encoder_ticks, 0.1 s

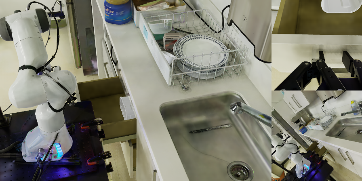R joints 99 55 -6 -115 -74 135 -15, 469 -116 -228, -2 -75 -66, -100 1 1, 40. Camera -1024 -94 1139, 71 -19 -67, -26 -97 0
3179,2675,1980,734,1211,3582,1875,40

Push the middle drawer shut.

3146,2699,1931,754,1154,3616,1881,39
